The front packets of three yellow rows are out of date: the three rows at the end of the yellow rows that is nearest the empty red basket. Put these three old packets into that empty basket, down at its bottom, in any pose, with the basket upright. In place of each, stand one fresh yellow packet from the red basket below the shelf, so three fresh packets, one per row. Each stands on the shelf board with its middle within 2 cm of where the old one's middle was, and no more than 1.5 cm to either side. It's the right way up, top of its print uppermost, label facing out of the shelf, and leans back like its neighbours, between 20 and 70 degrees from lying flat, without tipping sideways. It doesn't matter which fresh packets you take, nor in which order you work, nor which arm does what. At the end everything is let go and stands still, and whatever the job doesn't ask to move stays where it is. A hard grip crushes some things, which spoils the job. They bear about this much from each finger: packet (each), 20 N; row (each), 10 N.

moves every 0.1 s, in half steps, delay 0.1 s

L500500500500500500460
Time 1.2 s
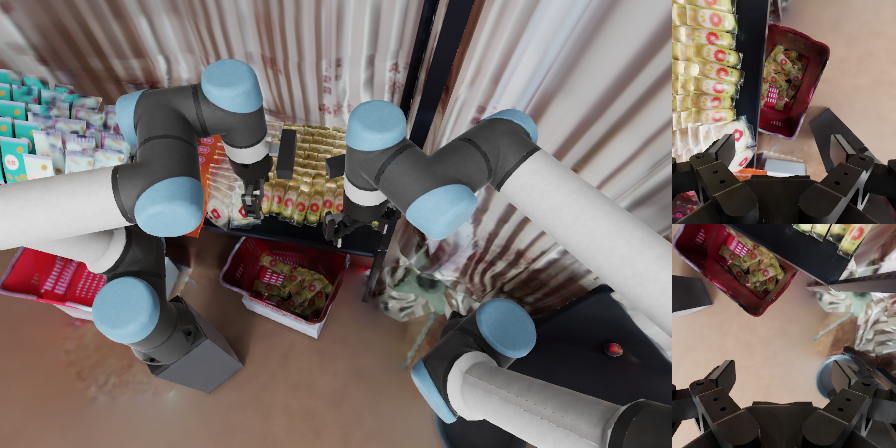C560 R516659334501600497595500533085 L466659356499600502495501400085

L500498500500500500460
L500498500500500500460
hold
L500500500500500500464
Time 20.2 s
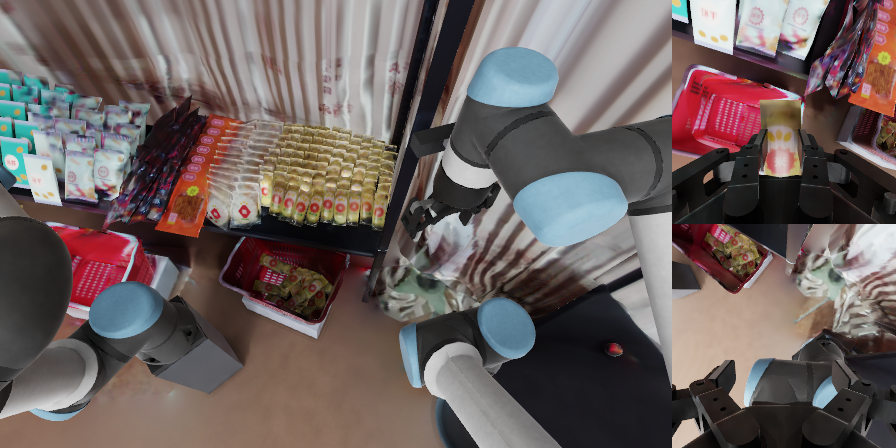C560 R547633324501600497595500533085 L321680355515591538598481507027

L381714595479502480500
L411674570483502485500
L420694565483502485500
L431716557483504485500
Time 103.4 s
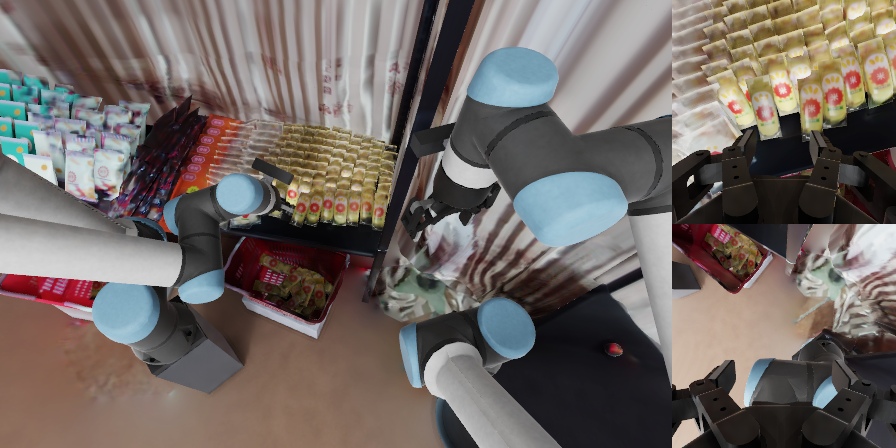C560 R547633324501600497595500533085 L467702384511586550590512459049

L504498497
hold
hold
hold
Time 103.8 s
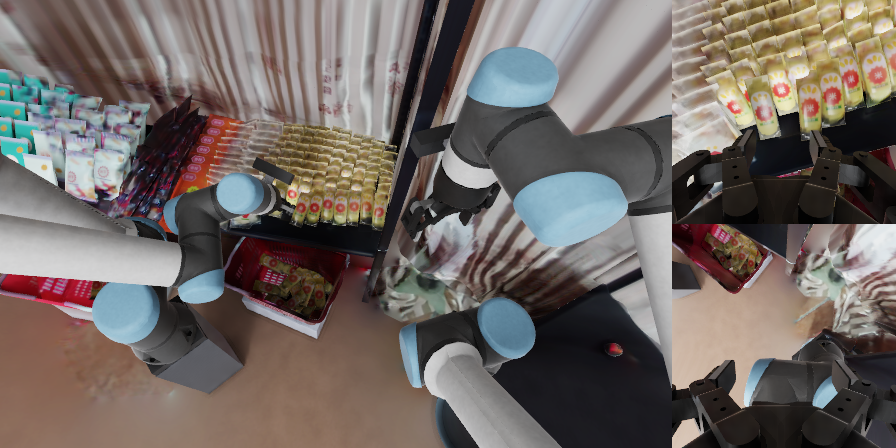C560 R547633324501600497595500533085 L468702383511586550590512458049

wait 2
L502510496499504502500
L507536481492516512500
L514574458484532523500
L518618428472552538500
L516658401464570549500
L506686376453584557500
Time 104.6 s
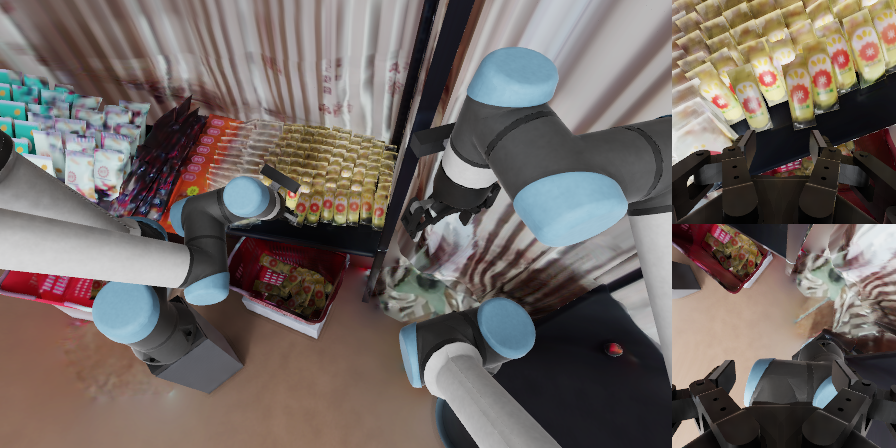C560 R547633324501600497595500533085 L470709379510589543583517447049

L491700357447594561500
L474700346441598560500
L458688347441596555500
L448666358443588547500
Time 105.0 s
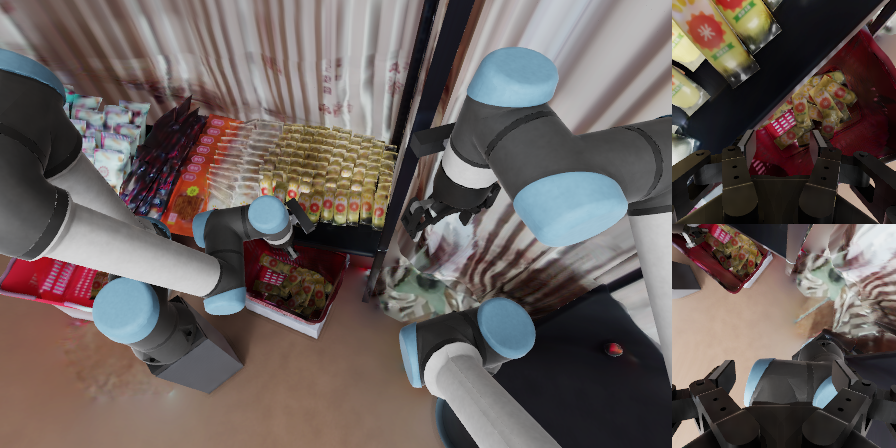C560 R547633324501600497595500533085 L471732363499598522553519417049

L446636377450574538500
L453600407460554527500
L464564437473534518500
L476538463483520512500
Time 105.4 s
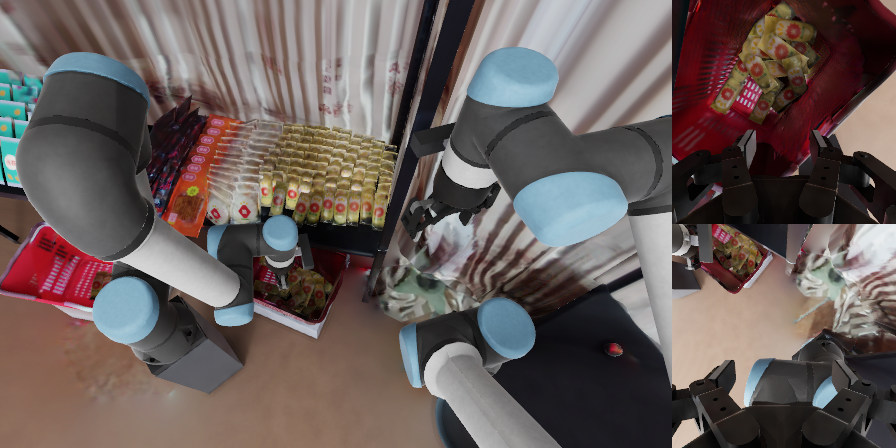C560 R547633324501600497595500533085 L466749348487599503521506402049

L485520481492510507500
L488512492496504504500
L491506496
L494504499
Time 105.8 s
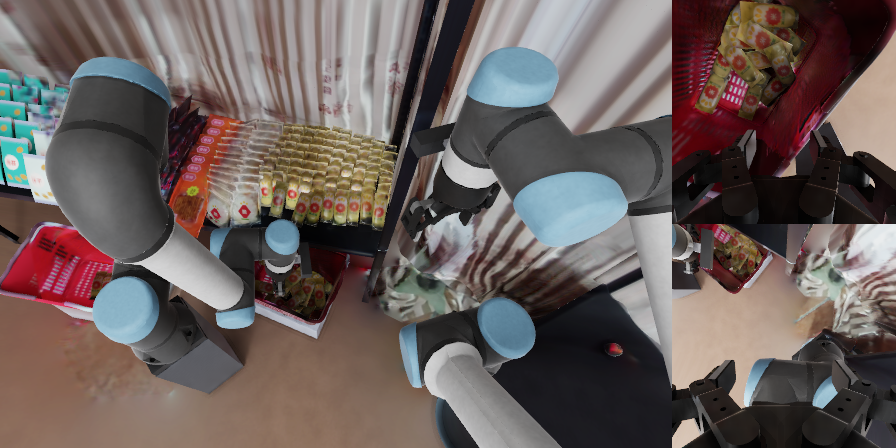C560 R547633324501600497595500533085 L464752345484599499515501401049

L494504499
L496502500
hold
hold
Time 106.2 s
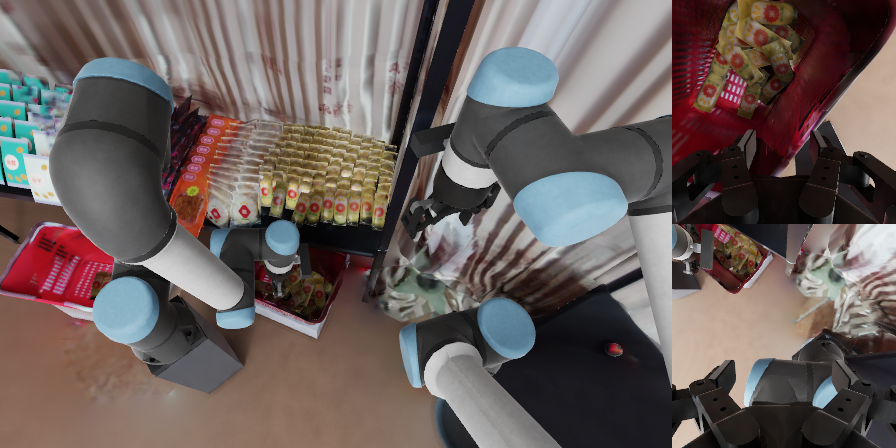C560 R547633324501600497595500533085 L463752344483599498514501401049

hold
L507506504
L522526509502504501500
L544556515504506502500
L565594522504510504500
L578630528506512505500
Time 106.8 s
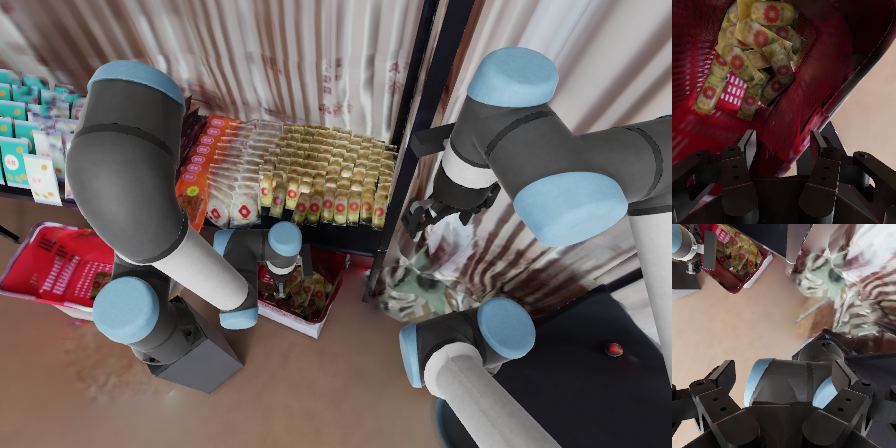C560 R547633324501600497595500533085 L465755345482598499514501401049

L579658530505514507500
L570672530505516507500
L554668527505514507500
L538638523504512504500
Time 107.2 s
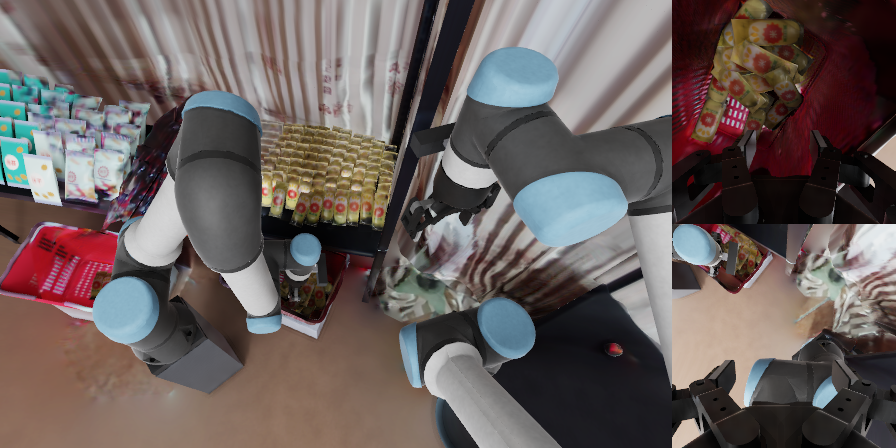C560 R547633324501600497595500533085 L473770348480598502509503400049

L523596516504508502500
L513558509
L508530506
L505514503
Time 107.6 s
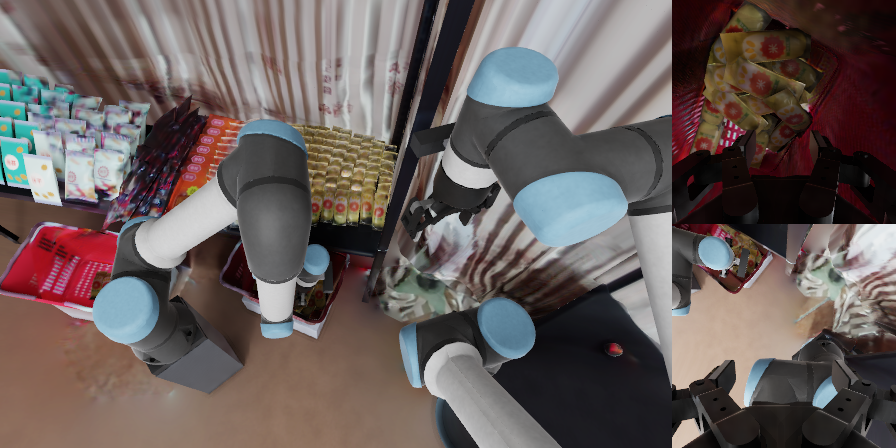C560 R547633324501600497595500533085 L477786350478597504504505400049

L505506503
L505502503
L505500503
hold
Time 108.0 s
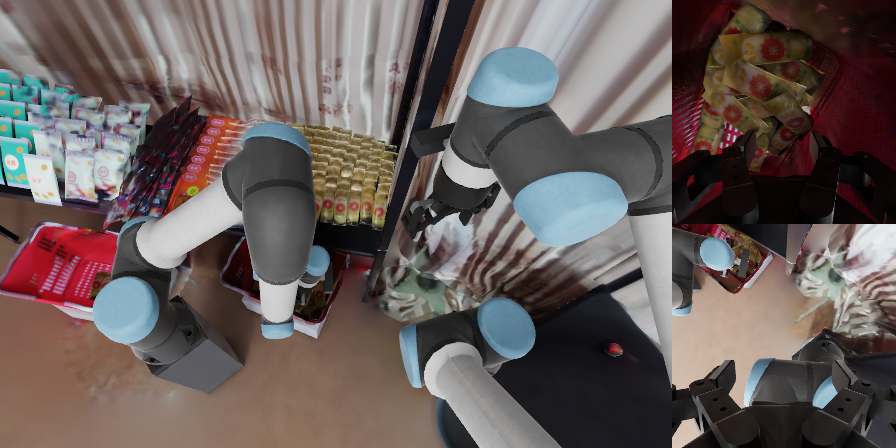C560 R547633324501600497595500533085 L477787350478597504504505400049

hold
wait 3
L498504504501494498500
L500518518507482495500
L500538536515462487500
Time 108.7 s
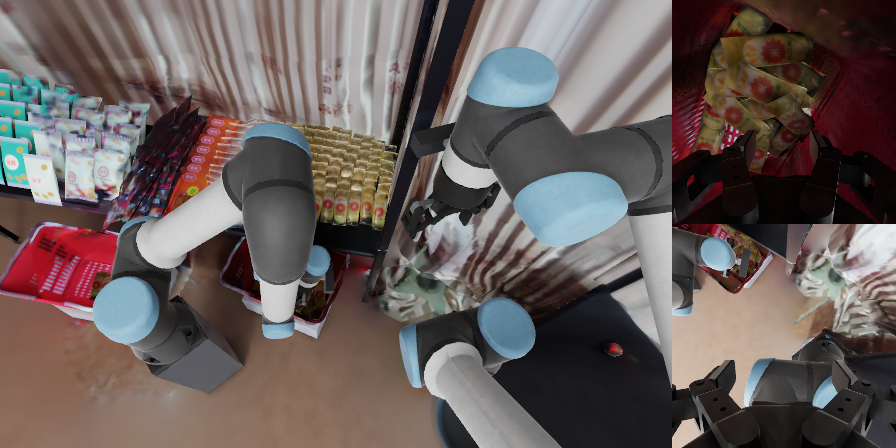C560 R547633324501600497595500533085 L478787351478598505504506400049

L497560559524440479500
L493576577530420471500
L484584590534404463500
L473584594534398459500
